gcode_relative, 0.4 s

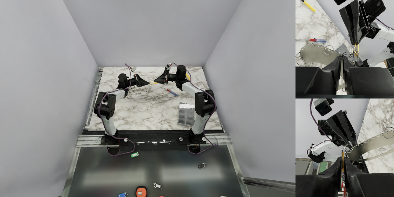R 397 -24 247, 18 98 -7, 16 -10 -98, 3. L 394 43 220, 31 -95 4, -58 -15 80, 3. Camera -169 50 952, 50 -1 -87, -1 -100 0

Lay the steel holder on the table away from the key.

T1 G91 G1 X-1.4 Y0.0 Z0.2 A-0.9 B-4.6 C0.2 S0.0
T2 G91 G1 X-0.8 Y0.0 Z0.3 A-2.1 B4.6 C-0.5 S0.0
